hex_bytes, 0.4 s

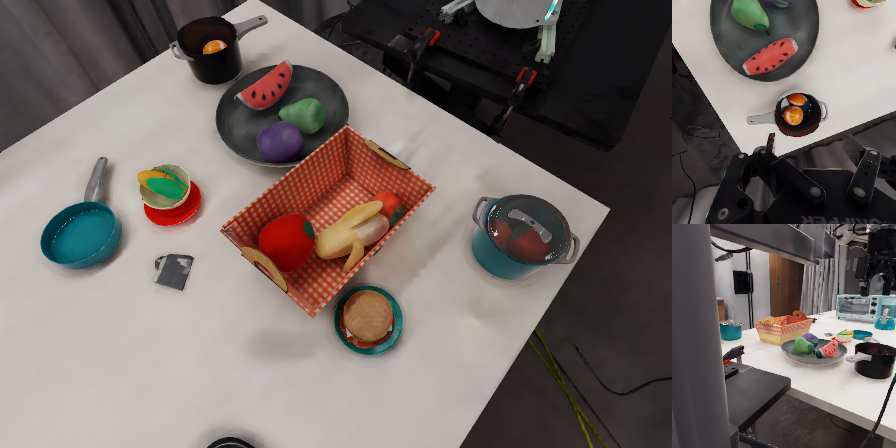R -244 319 635, -1 100 -2, -92 -1 -40, 88. Camera 550, 0 89 45, 100 0 0

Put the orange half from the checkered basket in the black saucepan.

7FF8057FC80B7F67F0000
